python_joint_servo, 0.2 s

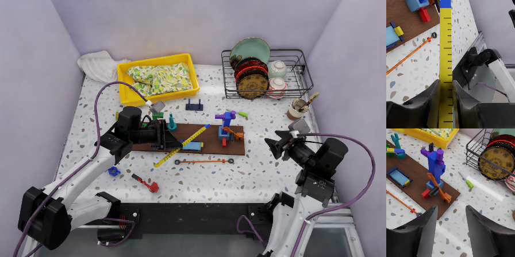R joints -30 27 38 -33 -61 -28, 211 -261 251, 82 54 -19, 56 -81 13, 39. L joints -27 64 42 -11 40 -36, 209 56 196, 27 -87 -41, -39 -49 78, 18. Camera -159 8 966, 49 -1 -87, 0 -100 1
right.servo_j([-0.525, 0.475, 0.655, -0.573, -1.070, -0.485])
right.gripper.move(0.039)
left.servo_j([-0.469, 1.118, 0.734, -0.194, 0.705, -0.620])
left.gripper.move(0.018)

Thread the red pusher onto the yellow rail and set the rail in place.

right.servo_j([-0.174, 0.415, 0.526, -0.183, -0.774, -0.350])
right.gripper.move(0.040)
left.servo_j([-0.378, 1.109, 0.789, -0.270, 0.789, -0.823])
left.gripper.move(0.003)
